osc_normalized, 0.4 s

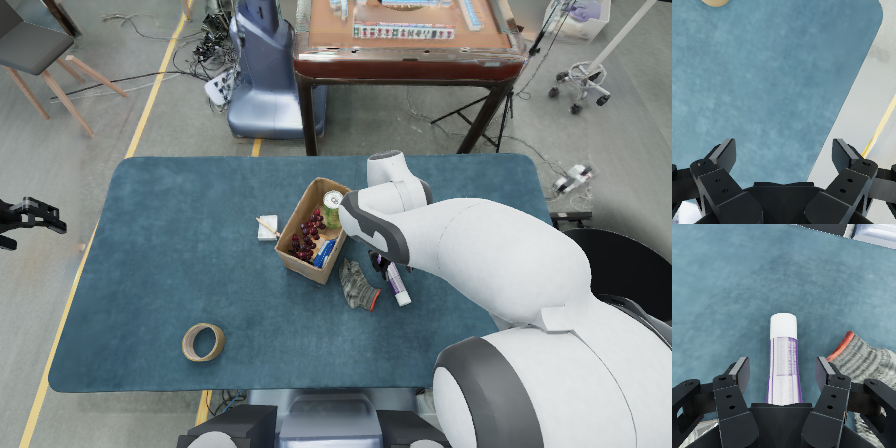R 459 -188 73, -54 -21 -81, -37 93 0, 58. L 440 562 310, 0 -1 -100, -40 92 0, 85. Camera 243 -27 862, 40 1 -91, 3 -100 0

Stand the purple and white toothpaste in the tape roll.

[-0.002, 0.002, -0.214, 0.000, 0.000, 0.000, -0.37, 0.000, 0.000, 0.000, 0.000, 0.000, 0.000, -0.99]
